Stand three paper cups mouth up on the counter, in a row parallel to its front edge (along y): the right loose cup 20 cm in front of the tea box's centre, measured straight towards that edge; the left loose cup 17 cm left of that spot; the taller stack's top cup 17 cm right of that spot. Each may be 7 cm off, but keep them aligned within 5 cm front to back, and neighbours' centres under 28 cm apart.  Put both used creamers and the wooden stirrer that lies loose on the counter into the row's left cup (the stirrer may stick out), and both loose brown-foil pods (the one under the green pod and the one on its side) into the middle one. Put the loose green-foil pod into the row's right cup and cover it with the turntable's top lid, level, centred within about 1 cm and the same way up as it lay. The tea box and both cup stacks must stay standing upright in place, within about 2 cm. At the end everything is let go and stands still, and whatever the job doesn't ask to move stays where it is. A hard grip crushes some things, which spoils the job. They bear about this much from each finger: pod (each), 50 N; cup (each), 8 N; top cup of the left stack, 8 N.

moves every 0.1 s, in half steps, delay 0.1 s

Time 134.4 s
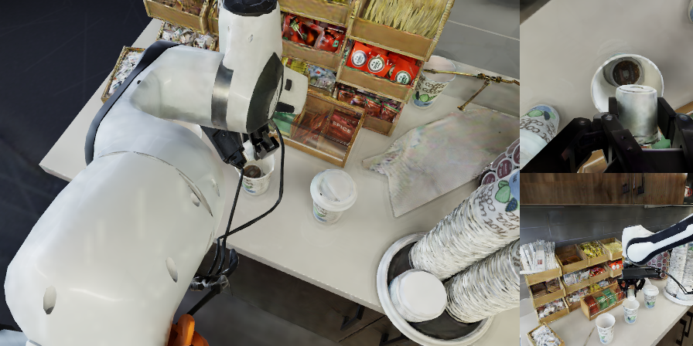C562 R494675353499600500447500585040e467576240

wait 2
R501520498
R501542498
R501558498
R500570500
R502568501
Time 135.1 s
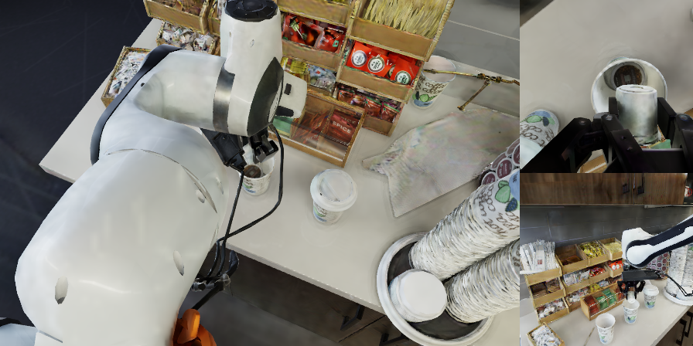C562 R494679352498600498447500585040e468577241

R503560502
R504544500505500496490
R506532501505500496490
R507520499504500493514
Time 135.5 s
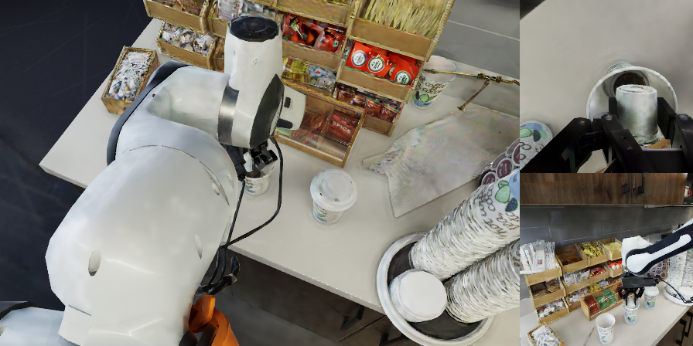C562 R493687353496600498447500585040e470578244

R507514499504500493505
R507510499504500493505
R507510499504500493500
R507486499504500493500
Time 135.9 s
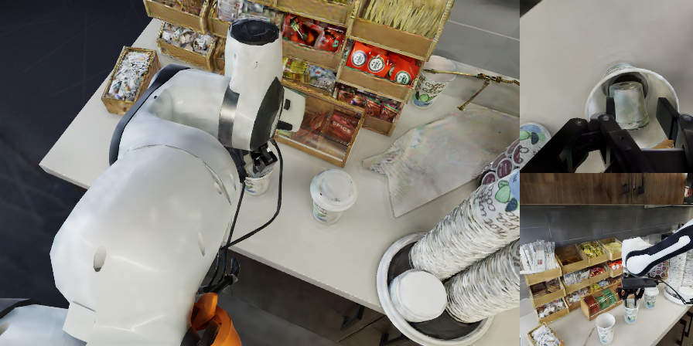C562 R493688353496600498447500585045e470578244

R507464499504500493500
R503442499503502495500
R497424501503502495500
R474418509501506494500
